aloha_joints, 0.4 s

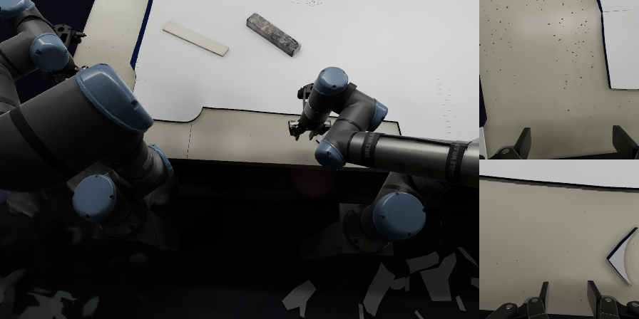R joints -33 -81 -139 -49 90 52, 295 -192 69, 0 0 -100, 8 -100 0, 46. L joints -47 -79 -123 -68 90 47, 370 560 174, 0 0 -100, -8 -100 0, 87. Camera -178 25 955, 39 0 -92, 5 -100 2
[-0.822, -1.375, -2.152, -1.187, 1.571, 0.826, 1.00, -0.576, -1.419, -2.427, -0.863, 1.572, 0.909, 0.53]

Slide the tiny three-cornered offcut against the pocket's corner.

[-0.824, -1.375, -2.153, -1.186, 1.571, 0.825, 1.00, -0.769, -1.476, -2.509, -0.724, 1.572, 0.749, 0.52]
